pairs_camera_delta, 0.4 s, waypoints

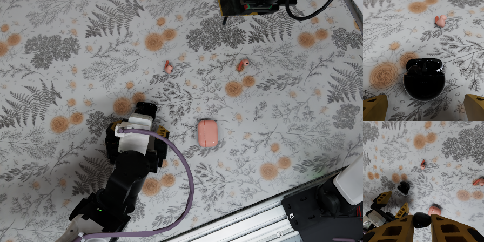R 83 -183 562, -44 14 89, 87 -17 46, 15. L -85 15 733, 13 -71 69, 99 16 -2, 71. Camera 762, 1 -20 -98

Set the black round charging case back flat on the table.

R: position x=+2 y=-19 z=+8 rotation rx=+9.4 ry=-0.8 rz=-8.2 grip=-6 | L: grip=+1
